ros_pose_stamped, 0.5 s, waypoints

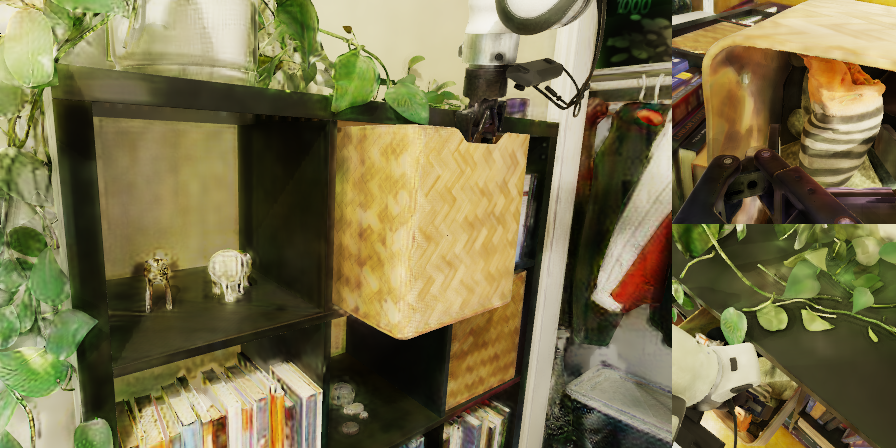R 537 -5 -95, 17 -22 -96, -11 96 -24, 71. Camera 81 686 -79, 77 -61 -19, -61 -79 3
pose: {position: {x: 0.5370, y: -0.0045, z: -0.0948}, orientation: {x: -0.065, y: 0.988, z: -0.116, w: 0.080}}
gripper: {position: 0.0707}

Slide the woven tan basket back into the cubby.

pose: {position: {x: 0.5018, y: 0.0226, z: 0.0057}, orientation: {x: -0.046, y: 0.988, z: -0.083, w: 0.121}}
gripper: {position: 0.0876}
